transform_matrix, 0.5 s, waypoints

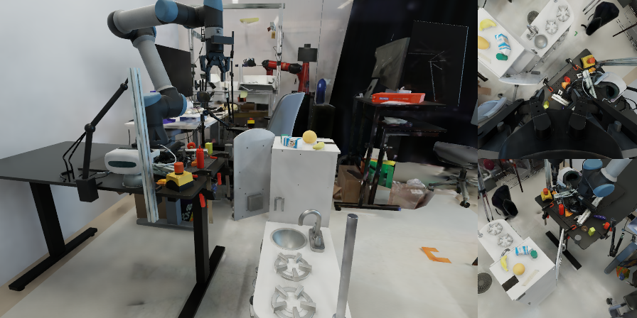R 325 5 964, 2 -2 -100, -70 -71 1, 59. Camera 642 -1108 974, -18 93 -31, 98 19 0
matrix: 0.710 -0.704 0.016 0.325 -0.703 -0.710 -0.024 0.005 0.028 0.005 -1.000 0.964; gripper: 0.059

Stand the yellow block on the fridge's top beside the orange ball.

matrix: 0.338 -0.941 0.001 0.267 -0.941 -0.338 -0.016 0.120 0.015 0.004 -1.000 0.848; gripper: 0.058
